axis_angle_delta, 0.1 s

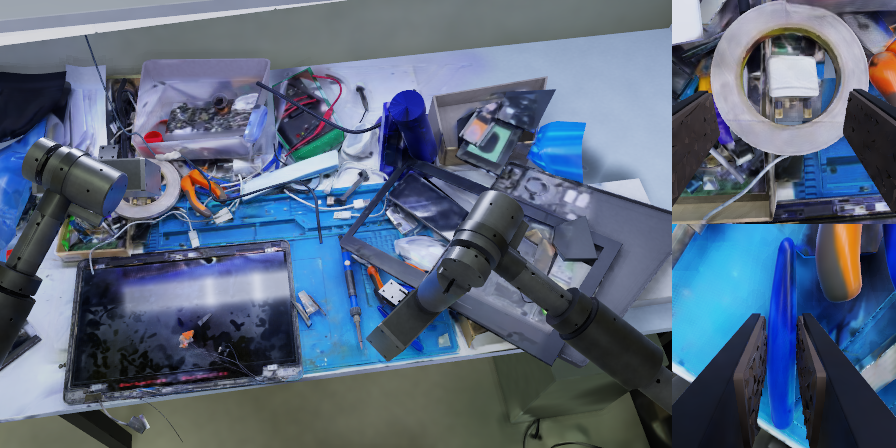R 367 -81 17, 17 13 -98, 60 -80 0, 13. L 627 311 83, 46 -5 -89, -10 -100 0, 65. Camera 39 61 912, 50 -7 -86, -14 -99 0

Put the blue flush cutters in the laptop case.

right position: -1.5 0.3 0.1; rotation: 0.10 0.82 0.56 0.3; gripper: 0.0
left position: 0.0 0.3 -0.2; rotation: 0.35 0.60 0.72 0.5; gripper: 6.6
